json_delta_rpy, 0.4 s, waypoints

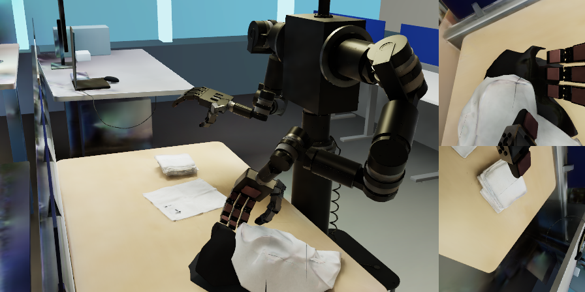R 351 -474 256, 93 2 -37, 1 -100 -1, 117, tips -37 84 167, 68 210 227, 65 238 202, 65 257 170. L 424 316 124, -41 11 -91, -72 57 39, 68, tips -25 -99 155, -17 -167 178, -22 -190 154, -22 -208 125. Camera 1034 1673 948, -32 -88 -34, -94 34 0

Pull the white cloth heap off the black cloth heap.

{"right": {"index": {"index_x": -0.3, "index_y": -0.1, "index_z": 0.0}, "middle": {"middle_x": -0.2, "middle_y": 0.0, "middle_z": 0.0}, "ring": {"ring_x": -0.2, "ring_y": 0.0, "ring_z": 0.0}}, "left": {"position": {"x": 0.1, "y": -0.1, "z": -1.6}, "rotation": {"roll": 0.0, "pitch": 0.1, "yaw": 0.0}, "index": {"index_x": 0.4, "index_y": -0.4, "index_z": 0.3}, "middle": {"middle_x": 0.4, "middle_y": -0.5, "middle_z": 0.3}, "ring": {"ring_x": 0.1, "ring_y": -0.2, "ring_z": 0.2}}}
